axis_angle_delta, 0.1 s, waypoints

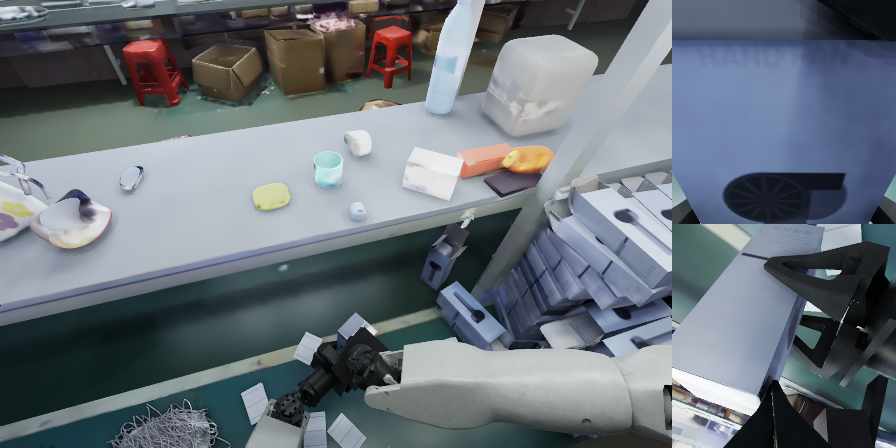R 433 27 253, 54 15 -83, -68 67 -32, 0. L 463 21 152, 70 -68 -20, -70 -72 0, 67. Base. Head 0 49. Camera 158 60 990, 66 0 -75, 0 -100 0

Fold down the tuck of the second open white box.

right position: -1.5 0.0 0.5; rotation: -0.79 -0.52 0.32 0.8
left position: -0.1 0.0 -0.3; rotation: 0.16 -0.41 0.90 0.2; gripper: 6.4
base: 0.0 0.0 0.0
